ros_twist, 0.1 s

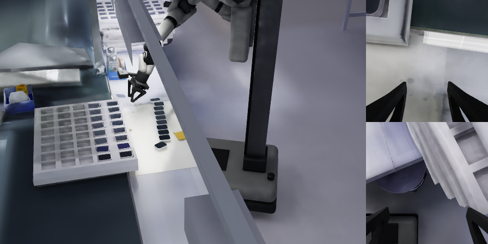R 433 -307 145, 50 -1 -86, 0 -100 2, 89. L 472 409 63, 42 25 -87, 52 -85 1, 48. Base. Camera -112 2150 1079, 17 -83 -53, -98 -20 0

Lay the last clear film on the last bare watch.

right_twist: {linear: {x: 0.000, y: 0.000, z: 0.000}, angular: {x: 0.00, y: 0.00, z: 0.00}}
right_gripper: {position: 0.089}
left_twist: {linear: {x: 0.100, y: -0.118, z: -0.004}, angular: {x: -0.02, y: 0.00, z: 0.05}}
left_gripper: {position: 0.049}
cmd_vel: {linear: {x: 0.000, y: 0.000}, angular: {z: 0.00}}
